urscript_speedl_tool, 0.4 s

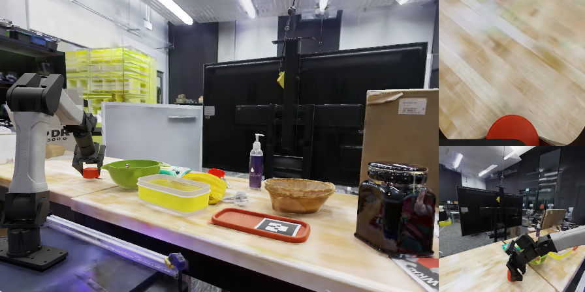R -517 233 1044, -14 73 67, 97 -2 23, 58. Camera 264, 0 10 99, 100 -3 0

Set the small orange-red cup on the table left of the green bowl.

speedl(in_tool([-0.001, 0.001, 0.002, 0.00, 0.00, 0.00]), a=5)
rq_move(196)
